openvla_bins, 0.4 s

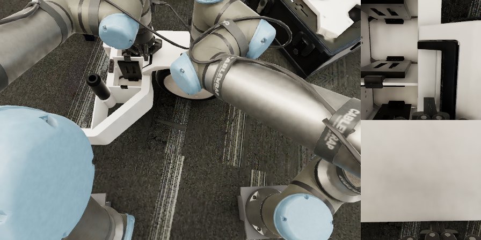R 62 -167 714, -1 32 95, 100 0 1, 0. L -123 -226 752, -2 32 95, 100 1 1, 0. Camera 945, 2 -32 -95

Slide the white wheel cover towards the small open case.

133 117 132 127 127 123 0 133 121 131 128 126 123 0
